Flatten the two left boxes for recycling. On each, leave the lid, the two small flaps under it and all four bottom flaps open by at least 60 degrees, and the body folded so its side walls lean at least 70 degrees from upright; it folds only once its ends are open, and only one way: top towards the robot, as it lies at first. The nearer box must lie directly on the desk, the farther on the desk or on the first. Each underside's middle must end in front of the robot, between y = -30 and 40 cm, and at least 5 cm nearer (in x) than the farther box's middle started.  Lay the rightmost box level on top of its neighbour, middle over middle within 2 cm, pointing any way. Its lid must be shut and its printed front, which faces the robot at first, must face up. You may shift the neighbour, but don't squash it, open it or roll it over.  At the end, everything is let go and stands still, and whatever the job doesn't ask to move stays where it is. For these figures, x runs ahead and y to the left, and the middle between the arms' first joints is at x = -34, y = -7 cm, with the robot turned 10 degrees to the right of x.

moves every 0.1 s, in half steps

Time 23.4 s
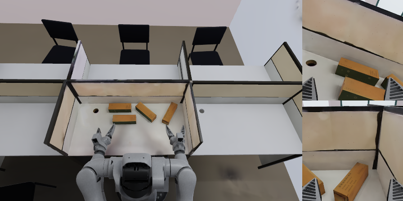C558 R553801386498538593600502501119e537757225 L423803383498539592594468515119e440756222

R481470511507476484476 L515512515495516512476
R462440518516454471476 L528526530492532523476
R448434533516444466490 L538522541491542525490e372574550
R444446540512442464500 L538522541491542525500e364568563
R440470558506444460500 L539520538492542527500
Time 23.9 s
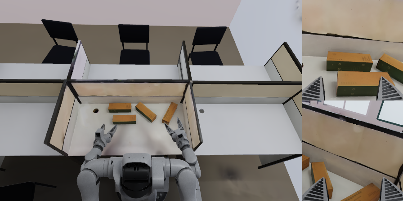C558 R544790392470534589588474540094e559767234 L430809389515548586599487490093e418768232

R437490571500446459500 L536522537492542527500
R441498587488452454500 L532522537490542528500
R445498599483456448500e701524791 L529520536491542530500
R456494602481458444500e681454821 L526518536491542530500
R471494600479460441500e640382818 L524522535491542530500
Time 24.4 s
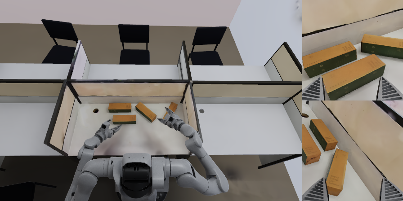C558 R529794408454557568555458572094e597777282 L437815396530560574591505459093e392775255

R501494589483458436500e602338761 L524522535490542528500
R523496583486456433500e566328719 L524520535490540528500
R548506579492450431500e535354668 L524518535491540530500
R560514581496444431500e511392636 L520516537491540530500e428416640
R573528579503436430500e498424604 L517516539491540530500e443402641
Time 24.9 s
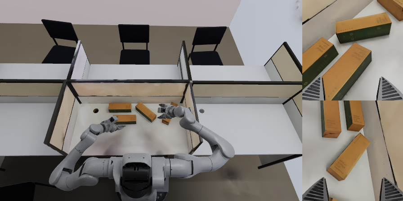C558 R525804418463583541503457590094e609755323 L447824402539577551564518425093e370761292

R575540570506430433500e488452582 L509512545494540531500
R573550558507428439500e486472558 L511506549496540530500
R555550545509436454500 L510500556498538529500
R549562530508440464500 L509492570499538528500
R552578515506440465500 L516486575501538527500
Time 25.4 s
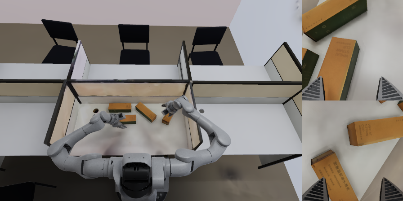C558 R539819427482593531442465573094e606751333 L452834406534589530531519407093e368745322

R560586510507440467500 L524486576500540525500
R564588508508440468500 L533488573497540524500
R539552501503464480500 L523484554501524513500
R510514497500488496500 L517474534505508502500
R500498504 L504492507
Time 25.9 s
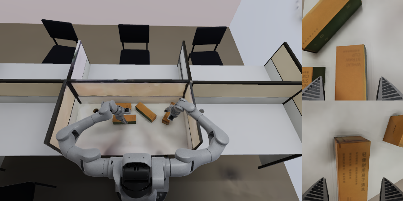C558 R550835428490595529414477545094e605752334 L456834417525595520504520402093e377740343

hold
hold
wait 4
R497536520500502500495 L512540514500498500495
R494572540500502500495 L523582526500496500495
R489572522498500501495 L522580511498496501494
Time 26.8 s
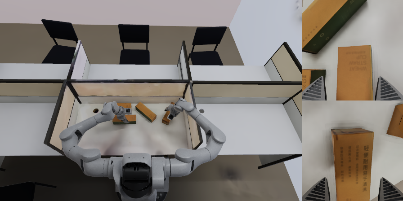C558 R551841434491595531414477545089e602755336 L458841421525594522505521402089e380744345

R489554501 L511554499
R494532494497500499495 L503528496500500500491
R496518493497500499495 L500516496500500500492
R498508496500500500489 L499508498500500500489
R500506496500500500489 L500504500500500500489
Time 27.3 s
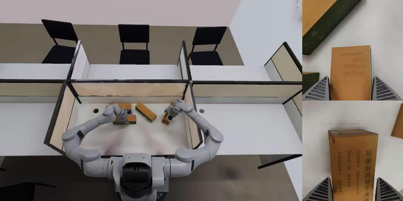C558 R550848434491595530414477545075e600758337 L460848420525594522506521402073e382747346

R500506496498500501489 L498504501498500501489
R500504496498500501489 L497502499498500501489
R500504496498500501489 L499502498500500500495
R500504496500500500489 L499502498500500500495
R500504496500500500495 L499504498500500500495
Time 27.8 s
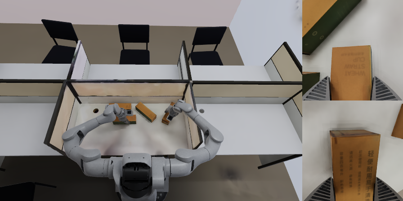C558 R550848434490595530414477545069e600758337 L460848421525594522505521402071e382747346

R500504496497502499495 L499502498498500501505
R500504496497502499495
R498502496500500500505
R500504496
R501504497
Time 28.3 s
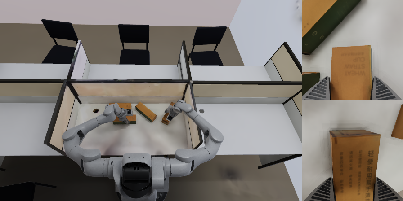C558 R550848434491595530414477545069e600758337 L460848421525594521505521402071e382747346

hold
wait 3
R501456497 L482490476500502500500
R501408497 L466478455500504500500
R498376508500508504500 L458486441497520499500
R498374508499514507500 L458500436497536499500
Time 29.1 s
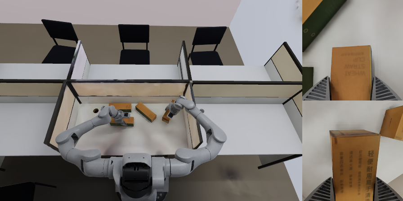C558 R550832433490595528416477548069e603753337 L454845413527594519495521402071e375743339

R498400513501534518500 L460504444498542501500
R497426511498550526500 L465504453498542501500
R500456504495558528500 L468504463498542501500
R499470503494558531500e520480478 L468504467498542501500
R496478502494558531500e520482478 L474500473500544500500
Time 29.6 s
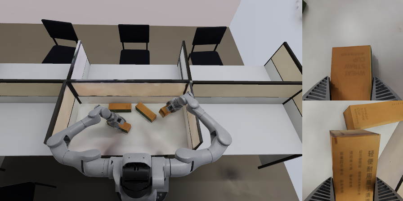C558 R548817434481593531452463580069e607748334 L447846402532594507459520411071e370736333

R503472510496560530500 L476500477501544502500
R498474508496558530500 L481504483501524502500
R498484501493558529500 L490506490500506500500
R498486501491558530500 L494508494e498488501
R498488501491558530500 L500506496e500490504
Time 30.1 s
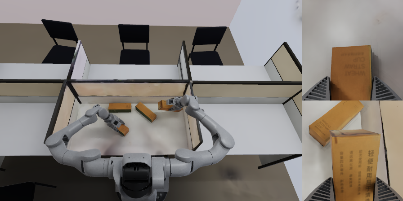C558 R547811437474588539509462592069e609747331 L444847398532595502446520418072e369735332

R497490499491558530500 L501494506
R500500500500500500500 L500500500
R500500500500500500500 L500500500
R497480511502510508500
R503494501500510504500
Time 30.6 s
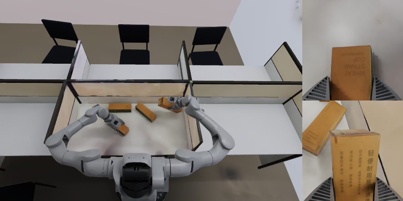C558 R547809438473586542527465590069e609748331 L444847398533595502446520418072e369735332

R497502495
hold
hold
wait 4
R496500497495514507500
R494502494491530516500
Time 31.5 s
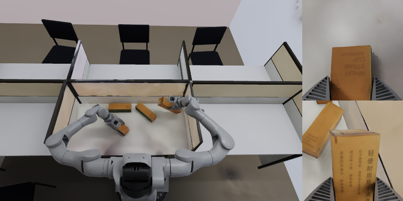C558 R547808437472586543535468588069e608749331 L444847398533595502446520418072e369735332

R491498496490544524500
R489498497489552529500
R486500492486554533500
R484506488484554534500
R481500486483552535500
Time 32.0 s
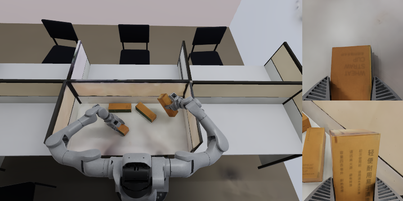C558 R544806437470583547571487569069e602757334 L444847398533595502446520418072e369735332

R486474496484558541500e501496502
R476458481479562553500
R462456459473566563500
R444462431469564572500e550488404
R439464415465564578500e558488372
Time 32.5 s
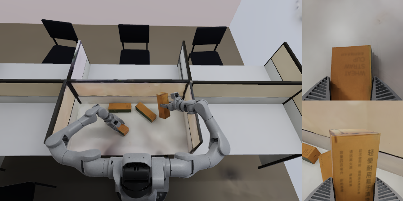C558 R534797431457575550588524541069e604759327 L444847398533595502446520418072e369735332

R444474406464562577500e545510354
R441500400463556570500e515544353
R432518401467550564500e488570358
R428522410469546560500e468580363
R432526439474548548500
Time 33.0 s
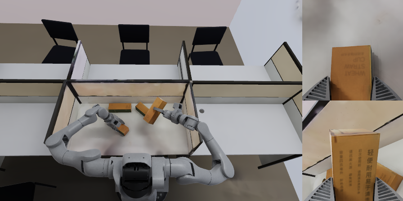C558 R518792413443559557569572495069e605770297 L444847398533595502446520418072e369735332

R442516473479552541500
R449524507488556536500e450552438
R456540531494558535500e442552457
R464556552499560532500
R470558566505562534500
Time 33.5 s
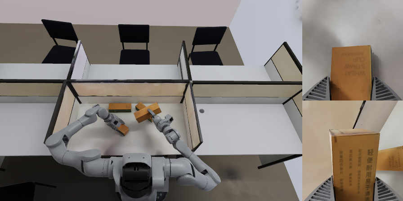C558 R504806415460550577535586462069e586786283 L444847398533595502446520418072e369735332

R477562579508560532500
R478572581507558530500
R481576581507554526500
R481578581506552524500
R491544550504532516500
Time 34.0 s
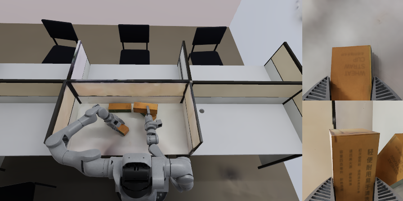C558 R499826433488539591497592460068e549798280 L444847398533595502446520418072e369735332

R496508518501510506500
R503494505
R503496505
R503494505
R502496504
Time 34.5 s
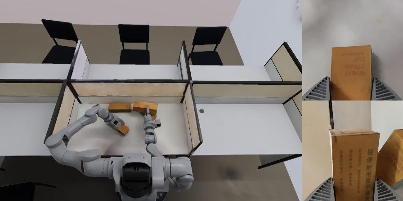C558 R498826435490539592495592460068e545798281 L444847398533595502446520418072e369735332

R504498503
hold
R504510503
R506524503
R503528501
R499524498
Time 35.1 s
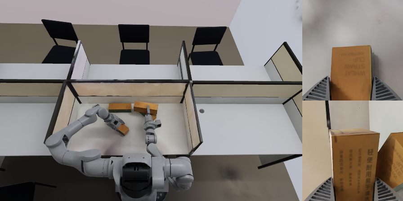C558 R500829436490538592494592461068e545798281 L444847398533595502446520418072e369735332

R496514497
R496508497
R497502499
R496498502
R496494502500500500514
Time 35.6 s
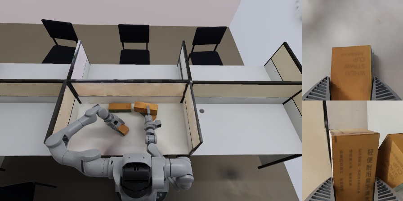C558 R500831436491539592495592461068e545798281 L444847398533595502446520418072e369735332

R495490503500500500514
R493490474502498499509
R489494447 Le501488506
R484498408499490498500 Le499486507
R481492387499480498500e554472404 L501494506
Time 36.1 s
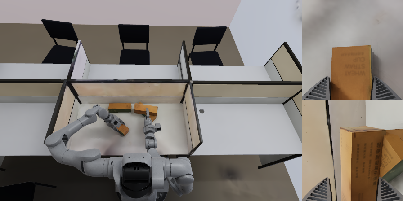C558 R498828427489538592495592461081e547797274 L444848398532595502446520418072e369733333

R472500383506464481495e589462412 L500496504
R464510385512454468495 L501504497
R465518407516450459489 L501502497
R468520424519448455489
R473522442522450456489
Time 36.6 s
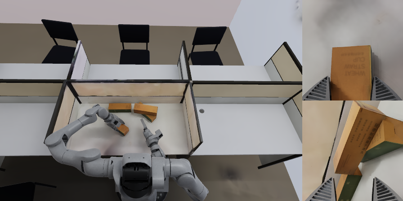C558 R490829403463534586535591480064e574787263 L444847398533595502446520418072e369733333

R476522452523452455489e579468518
R477526462525454454489e565474526
R476530465523456455492
R481530474525458454500
R481528478527456453500
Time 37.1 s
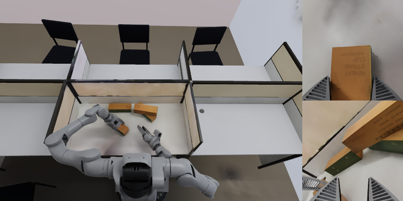C558 R485834395444534576569570519049e590781271 L444847398533595502446520418072e369733333

R481532483526458452500
R483532486529460452500 Le501488506
R484534493529460452500 Le501488506
R485538494529460452500 L499494507
R492524498519476472500e503502521 L500498504
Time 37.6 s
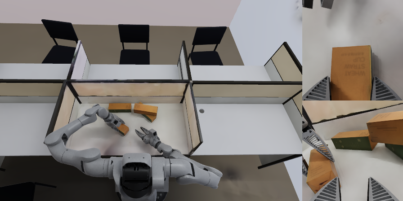C558 R481841393435540565576531557049e596779282 L444847399533594503446521418072e369732333

R500510500506492490500e496504502 L500504496
R500506496
R498508492
R499504494
R499504494
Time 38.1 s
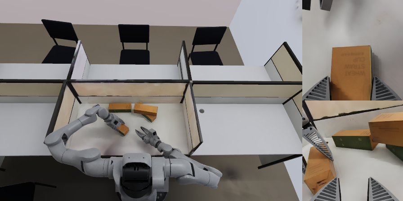C558 R482841393435541564576529559049e596779282 L444847398533594502446520418072e369732334

R500504496
R498502496
hold
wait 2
R495498498e495504496
R478494494507494501500e485512490
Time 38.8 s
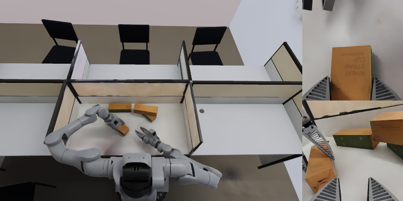C558 R481842393435541564576528559049e596779282 L444847398533595502446520418071e369732334

R458490486513488499500e472520481
R446492480515484499500e458528473
R440498474518480495500e445532466
R441512467517480493500e437534459
R446528464513480491500e431530458
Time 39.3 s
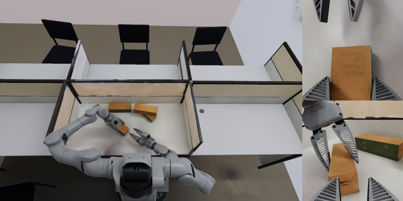C558 R468840387426534559566514574049e585786275 L444847398533595502446520418071e369732334

R455538463511482487500e429526459
R465546465507486484500e433520461
R475548468502490487500e441514467
R485542476499494489500e454508475
R491528484499496494500e471504484
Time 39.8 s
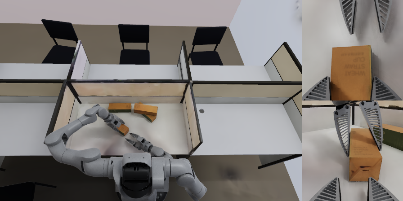C558 R460850379424540551556501583049e570790267 L444847398533595502446520418071e369732334

R496512493e487502493
hold
hold
hold
hold
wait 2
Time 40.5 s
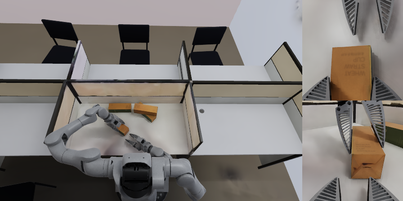C558 R460852379424541551556501583049e569791266 L444847398533595502446520418071e369732334

R480506513
R461514524
R463510525
R482504521
R491502512
